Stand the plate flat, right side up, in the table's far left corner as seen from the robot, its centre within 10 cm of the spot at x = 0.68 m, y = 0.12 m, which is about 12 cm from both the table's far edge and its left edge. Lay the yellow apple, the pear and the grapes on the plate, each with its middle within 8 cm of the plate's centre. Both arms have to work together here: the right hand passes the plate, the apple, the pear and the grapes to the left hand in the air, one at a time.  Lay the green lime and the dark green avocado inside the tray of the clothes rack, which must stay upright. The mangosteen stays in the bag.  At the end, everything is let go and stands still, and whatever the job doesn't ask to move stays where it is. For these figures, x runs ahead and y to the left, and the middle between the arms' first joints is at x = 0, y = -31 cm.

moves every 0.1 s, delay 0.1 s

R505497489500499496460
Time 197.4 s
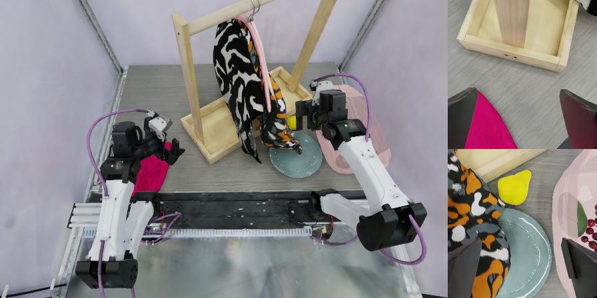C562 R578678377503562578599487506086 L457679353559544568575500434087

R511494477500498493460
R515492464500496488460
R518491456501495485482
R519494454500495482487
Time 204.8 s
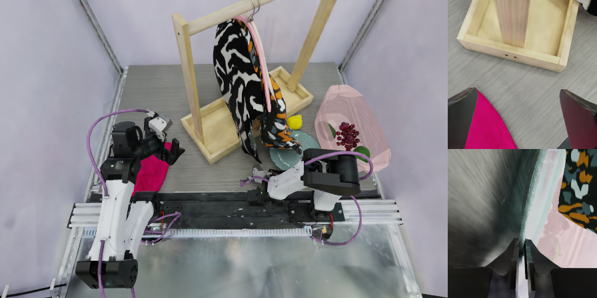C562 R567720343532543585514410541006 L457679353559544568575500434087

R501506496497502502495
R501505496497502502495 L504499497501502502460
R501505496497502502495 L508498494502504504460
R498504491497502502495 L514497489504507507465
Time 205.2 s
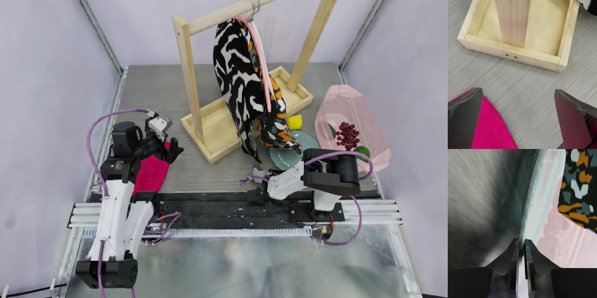C562 R567720343532543585514410541006 L458679353559544567575501433048

R495503486 L517495484506509509492
R491502478498501501495 L518492481508510511495
R486501473 L516491481509509512500
R483501470498500503496 L514490482510509513500
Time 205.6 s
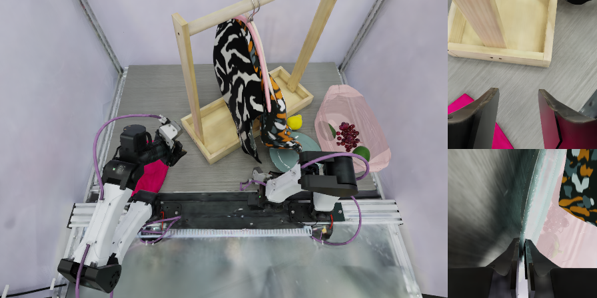C562 R566720339531542585511409541005 L466680346565548559563509423041

R483500469498501504496 L512487483511508512500
R483500467498500505496 L510484485512508511500
R482501466498500505496 L509484486513507511500
R480500461498497505497 L507484487513507510500
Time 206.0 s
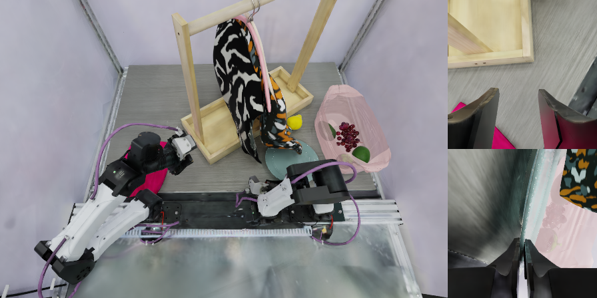C562 R562718330528542586509409541004 L472680338568552552548522415041

R477499457497495505497 L506484487513507509500
R480501465497496505497 L501485494511502506500
R479499464497495505497 L501485494511502505500
R478498463497493504497 L502486493511504505500
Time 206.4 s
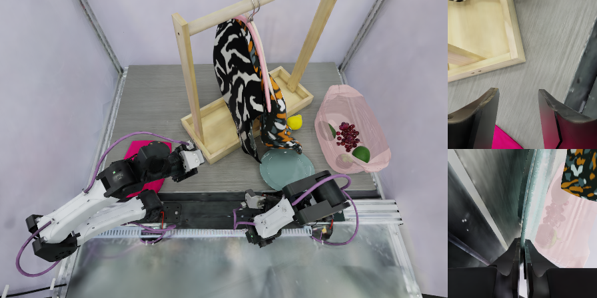C562 R557716320522543587507410543003 L476679333569554548535533412041

R480499467497492504498 L502486494509503503500
R478496464497489504498 L504486492509504503500
R477494464497487503498 L504487491510505504500
R478494468498488503498 L504487493509504503500
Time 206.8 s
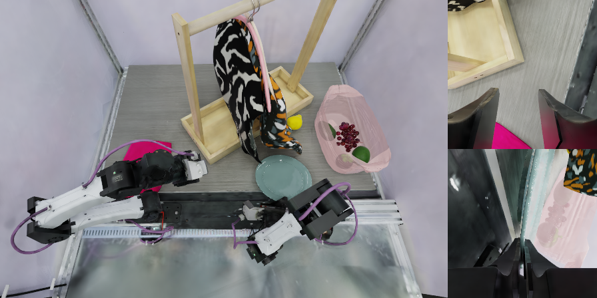C562 R553715310513546588504411546003 L478679328570555545523542412041

R476491467498484502498 L504488490509504503500
R476487467499482501498 L502488491510504502500
R478488472500484501498 L502488492508503501500
R474483471499482502498 L502489491508503500500
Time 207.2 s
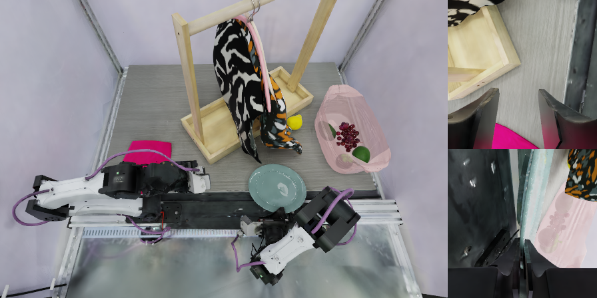C562 R548713299499550586501414550003 L480679321573556539508550414041

R473479473498482502498 L500490493508502500500
R471477474498482502498 L501490492508503500500
R467471478496479505498 L502492488509505500500
R465465486494476507498 L501495487511505501500
